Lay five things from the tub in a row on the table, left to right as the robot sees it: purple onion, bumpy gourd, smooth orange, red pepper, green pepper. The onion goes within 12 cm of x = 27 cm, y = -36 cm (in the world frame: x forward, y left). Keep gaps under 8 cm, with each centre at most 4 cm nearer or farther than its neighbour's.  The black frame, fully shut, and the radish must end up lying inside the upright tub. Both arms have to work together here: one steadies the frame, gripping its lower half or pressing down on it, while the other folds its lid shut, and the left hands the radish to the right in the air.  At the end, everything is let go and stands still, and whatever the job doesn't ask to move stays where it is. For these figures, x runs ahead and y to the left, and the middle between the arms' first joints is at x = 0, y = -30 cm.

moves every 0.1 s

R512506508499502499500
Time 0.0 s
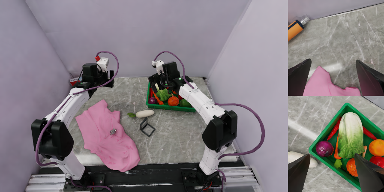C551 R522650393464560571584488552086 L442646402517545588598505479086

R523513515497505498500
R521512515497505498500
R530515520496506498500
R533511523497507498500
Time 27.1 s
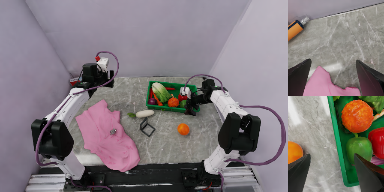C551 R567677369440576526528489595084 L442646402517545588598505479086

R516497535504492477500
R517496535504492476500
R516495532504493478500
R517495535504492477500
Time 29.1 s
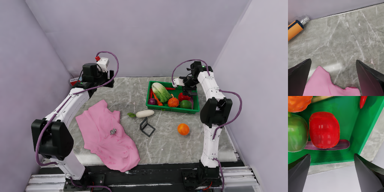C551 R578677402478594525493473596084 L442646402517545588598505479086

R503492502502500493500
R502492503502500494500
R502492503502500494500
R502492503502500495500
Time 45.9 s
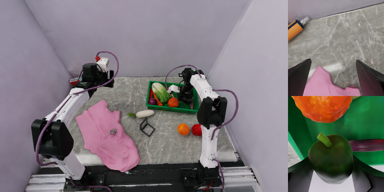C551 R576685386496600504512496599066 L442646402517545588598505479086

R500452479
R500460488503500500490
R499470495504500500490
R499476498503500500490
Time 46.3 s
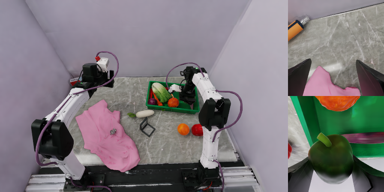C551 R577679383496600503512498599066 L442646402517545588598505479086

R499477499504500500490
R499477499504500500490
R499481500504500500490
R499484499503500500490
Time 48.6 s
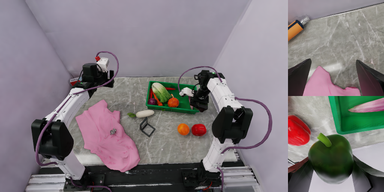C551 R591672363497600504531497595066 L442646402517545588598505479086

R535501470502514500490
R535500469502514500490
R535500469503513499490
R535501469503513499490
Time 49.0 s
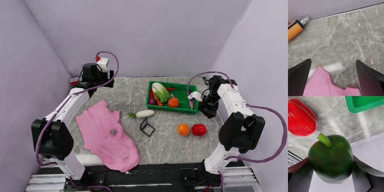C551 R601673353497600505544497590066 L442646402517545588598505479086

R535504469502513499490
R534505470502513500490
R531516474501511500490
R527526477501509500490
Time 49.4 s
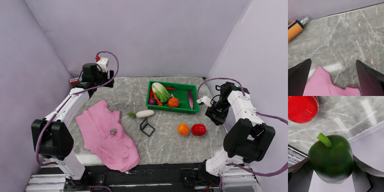C551 R610674343498600506555496583066 L442646402517545588598505479086

R521528484501506499490
R515534494502503499490
R512537502504501498490
R510532506504499498490
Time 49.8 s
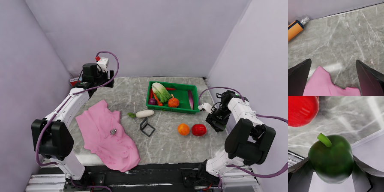C551 R613686337498600504560498580066 L442646402517545588598505479086

R509533506504499499490
R510533508504499499490
R509536506
R507536505
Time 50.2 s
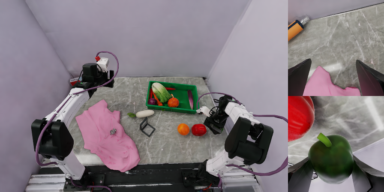C551 R613695337499600506560495580066 L442646402517545588598505479086

R507527505
R507517505
R507510504 L506505491495500496460
R506508502 L513509482491501492460
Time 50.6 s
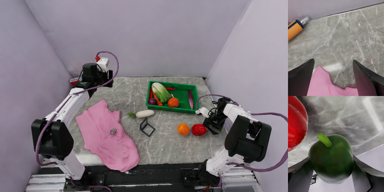C551 R614698339500600508560493580066 L442647401517546587598504479060

R505508500499500501519 L519514472485501488460
R504508499498500501519 L523517464482502485460
R503507499498500501518 L529517458480503483460
R502504499 L533515454480504482474
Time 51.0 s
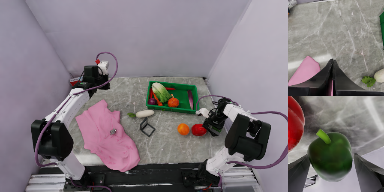C551 R615700339500600507560495580083 L445652396520555581598493480003

R501488500 L535515452479504482500
R500473500 L534517451478504482500
R500458501 L532517453479504482500
R499446500 L530517455479504483500
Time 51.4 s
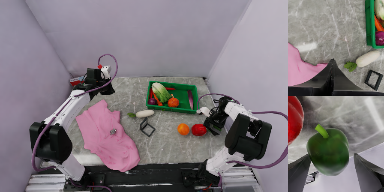C551 R615697339499600506560496580083 L453656386531563571595475481000

R498447498 L525513460482503485500
R484452494503500502500 L525510462483503486500
R470460491503500506500 L525509461484503486500
R463466490503500508500 L524508463485503487500
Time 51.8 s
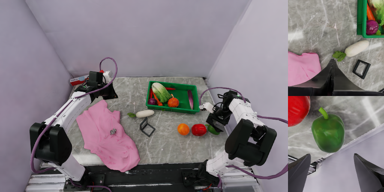C551 R614684339499600509560494580083 L459661377541569560590459486000

R453473494506500510500 L524508463485503487500
R447480496508500512500 L524507464485503487500
R443487496509501513500 L524508463484503486500
R440493493508501515500 L524508462484504486500
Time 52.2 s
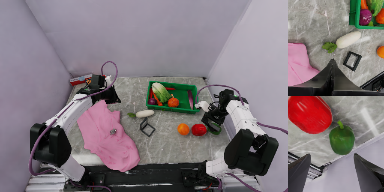C551 R601679337491598515559493581083 L464664371548571552585449490000

R440496493507502515500 L524508462484504486500
R441496495508502515500 L524507462484504486500
R441495497509503515500 L525506462484504486500
R442494499510503515500 L525505463484504486500
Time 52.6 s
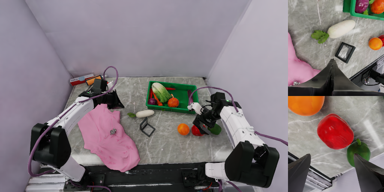C551 R586679334480596520558496581083 L470669363556572541579439497000

R442494500510503516500 L524504464485503486500
R442495500510503516500 L525504465485503486500
R442495500510503516500 L525503466486503486500
R443495500510503516500 L526502468487503485500
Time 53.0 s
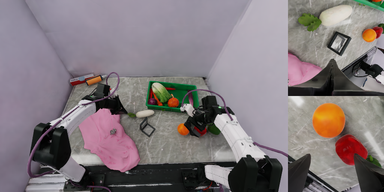C551 R571679333470592527559496581083 L475673355563571531573432505000

R443494501510503516500 L528505473489503486500
R443494501510503517500 L530508477490503487500
R443494502510503517500 L532510482491503488500
R443494502510503517500 L530512488493503491500
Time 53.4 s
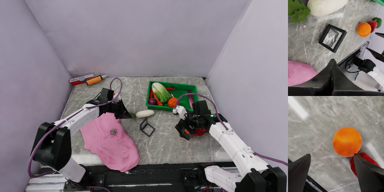C551 R556680331460586533559497581083 L482676350570567526567426510000

R443493503510503517500 L526515494494502493500
R443492504510503517500 L523519497495502495500
R444492505511504517500 L516516495495502496500
R445491506511504517500 L511511494496502497500
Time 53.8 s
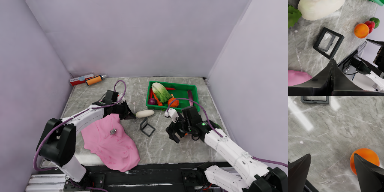C551 R542681329451579536558499582083 L487679351572565525564424510000

R447491506512505516500 L506507493496502498500
R452495509511505515500 L505506492496502498500
R458499511510506514500 L504506491496502498500
R465502513509506512500 L504507491496502498500
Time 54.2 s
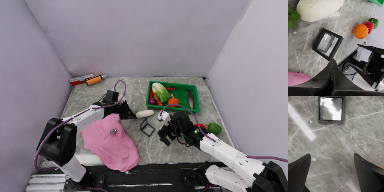C551 R528684327443571541558500581083 L488679351573564525564424510000

R470503512508505511500 L504506491496502499500
R477498511507504509500 L503505493496502499500
R482497510507503508500 L502502496
R485497510506502507500 L500501497
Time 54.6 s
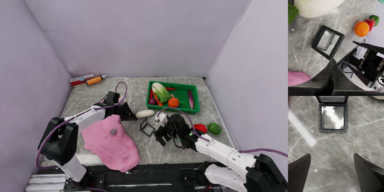C551 R523687329441567545560500580083 L489681350574564522563423512000

R487501507505502506500
R488502505504501505500
R488501505504501505500
R488500505504501505500
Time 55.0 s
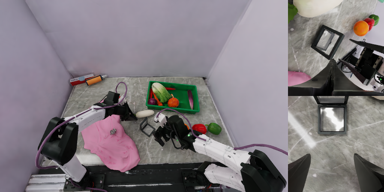C551 R522690330441566546561500579083 L489681349574563521563423512000

R489501505503501505500
R490499503503500504500
R491496503503500504500
R491493503503500504500
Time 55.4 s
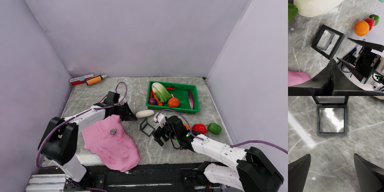C551 R522692330440566546561500579083 L489681349574564521563423512000

R491493502503500504500
R492494501503500504500
R492494501503500504500
R493495501502500503500
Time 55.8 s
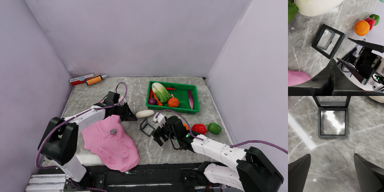C551 R520692330439564547561500579083 L489681349574564521563423512000

R496495502502501502500
R498496502
R499498501
hold
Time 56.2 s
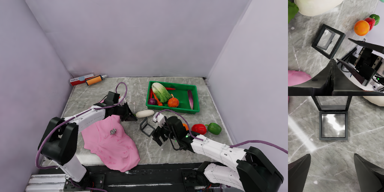C551 R519691331438562548561500579083 L489681349574564521563423512000

hold
hold
hold
R495506505
R489512511
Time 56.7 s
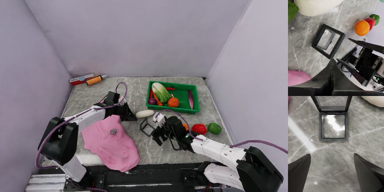C551 R519691331439562548562499579083 L489681349574564521563423512000

R485518514
R485518515
R484509516502501502500
R484502517504501504500
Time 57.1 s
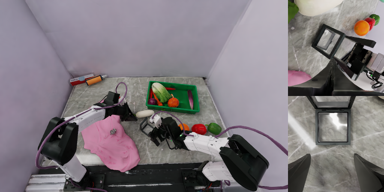C551 R517699333440566546562500579083 L489681349574564521563423512000

R487497515504501504500
R488496513503500503500
R490497512503500503500
R490500511
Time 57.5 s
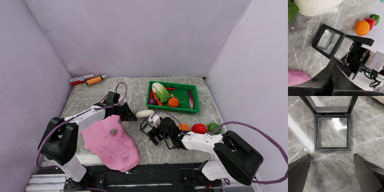C551 R515701335440564547562500579083 L489681349574564521563423512000

R490502511
R490502510
R491500510
R492499508
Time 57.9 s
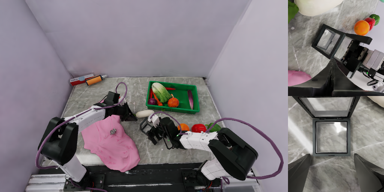C551 R513702336439562549562500579083 L489681349574564521563423512000

R494499506
R496499504500500500495
R496499504499500500495
R496499504499500500495
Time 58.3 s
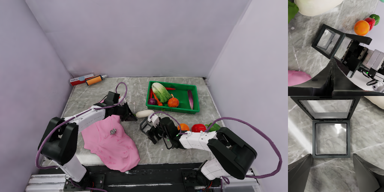C551 R513702337438562549562500578079 L489681349574564521563423512000

R496499503499500499495
R498499502499500499495
R500500500500500499495
R501501500500500500495
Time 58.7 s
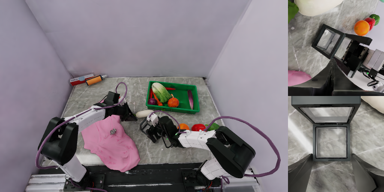C551 R512702338438562549562500579073 L489681349574564521563423512000

R501501499500500500495
R501501499500500500495
R501501499500500500495
R501501499500500500495
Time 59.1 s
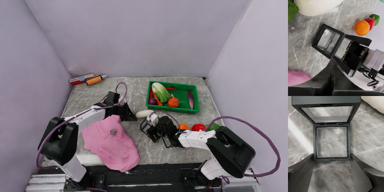C551 R512702338438562549562500579068 L489681349574564521563423512000

R501501499500500500495
R501501499500500500495
R501501499500500500495
R501501499500500500509
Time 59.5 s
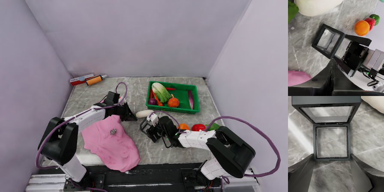C551 R512702338438562549562500579068 L489681349574564521563423512000

L504508504501500500509
L508517507
L514524509
L519531509
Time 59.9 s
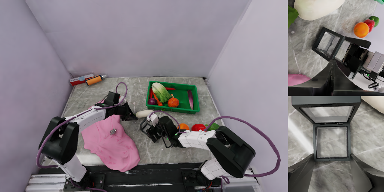C551 R512702338438562549562500579068 L490681350574563523562423511000

L526528500
L529519491
L531511485
L531509484
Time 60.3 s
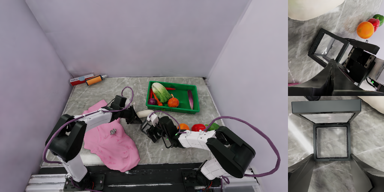C551 R512702338438562549562500579068 L498688347574565520564424511000

L528514486
L525517489
L519513495
L515516499
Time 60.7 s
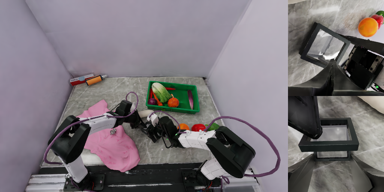C551 R512702338438562549562500579068 L504691342574564520564424511000

L512519501
L510524500
L509525499
L508523499
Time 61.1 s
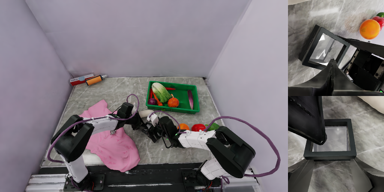C551 R512702338438562549562500579068 L506694341574564522563423512000

L507520500
L506519500
L506520500
L506521499
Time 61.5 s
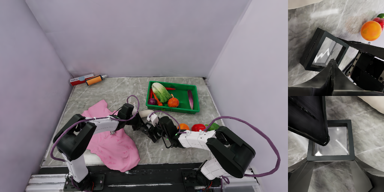C551 R512702338438562549562500579068 L507696342574563523562422511000

L505521498
L504520497
L503518497
L503516497
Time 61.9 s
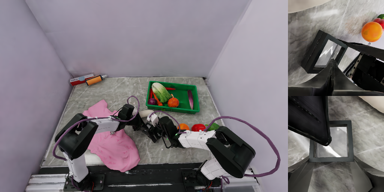C551 R512702338438562549562500579068 L507697342575563523562422511000

L503515497
L503515497
L502515496498501502500
L501511496498501502500
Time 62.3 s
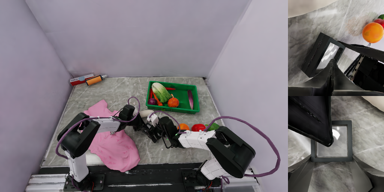C551 R512702337439562549562500579068 L508699342575562523561422511000

L499508497498500502500
L498508496498500503500
L497508496497500503500
L497507496497500503500
L498507496497500502500
L498507496497500502500
L498507496497500502500
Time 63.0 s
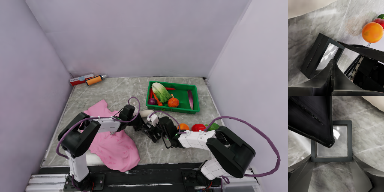C551 R512702337439562549562500579068 L508699342575561523561421511000

L498507496498500502500
L497507496498500503500
L497507496498500503500
L497509496498500503500
L497511496498500503500
L497511496498501503500
L497511496498500503500
L497511496498500503500
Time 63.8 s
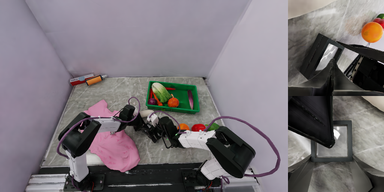C551 R512702337439562549562500579068 L509699342576561523560421510000

L496511496498500503500
L496511496498500503500
L496511496498500504500
L495499496497500504500
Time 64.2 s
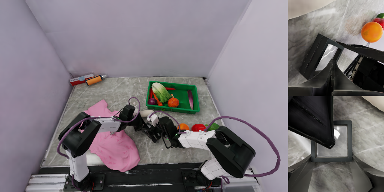C551 R512702337439562549562500579068 L509699342576561522560421510000

L494487495498500504500
L484476491498500504500
L475466488498500503500
L474464489
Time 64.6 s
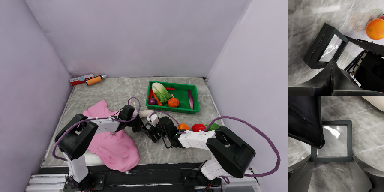C551 R512702337439562549562500579068 L505699338572567518565426515000

L469459492503500498500
L466456495506500496500
L461456494506500495500
L463455492506501494500
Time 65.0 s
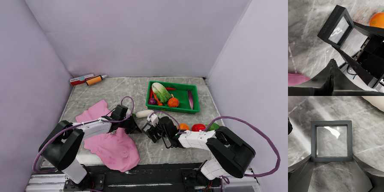C551 R512702337439562549562500579068 L495693334569569519567428517000

L468457492506502493500
L473461491506503493500
L477466492505503493500
L483470494505503493500
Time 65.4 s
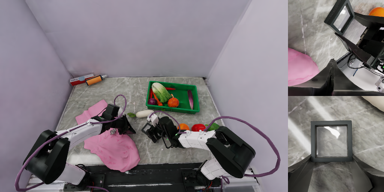C551 R512702337439562549562500579068 L487687331570569519567428517000

L486471496506503493500
L489473497506503493500
L490473498506502493500
L491472499506502493500
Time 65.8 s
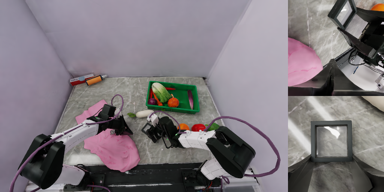C551 R512702337439562549562500579068 L483686329570569518567428517000

L492473499507502493500
L492473500507502493500
L492473500507502493500
L494475501507501493500
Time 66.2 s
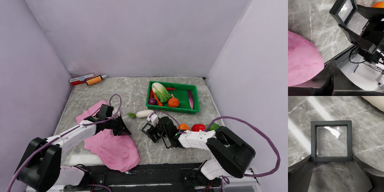C551 R512702337439562549562500579068 L480684328570569518567428517000

L496476502507501493500
L499477503507501493500
L499477504507501493500
L500477505507501493500
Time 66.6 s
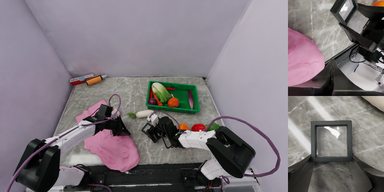C551 R512702337439562549562500579068 L480684327570570518568428517000

L500477505507501493500
L500480505507501493500
L501485504505501495500
L502493503503501497500
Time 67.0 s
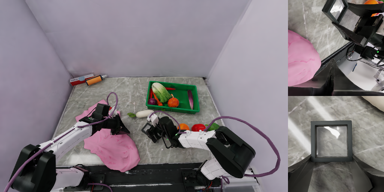C551 R512702337439562549562500578068 L479679327573565520563424513000

L502498503
L502499503
L501500503
L501501502
